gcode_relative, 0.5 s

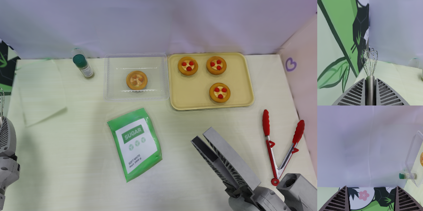R 401 -53 265, 82 57 0, 0 0 -100, 80. L 482 411 136, 87 23 -44, 28 -96 3, 16. Camera 361 58 625, 30 -7 -95, -6 -100 6

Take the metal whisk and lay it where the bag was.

T1 G91 G1 X0.1 Y-0.5 Z-1.8 A0.0 B0.0 C0.0 S80.9
T2 G91 G1 X-1.6 Y6.5 Z1.2 A0.7 B-0.1 C0.3 S0.0
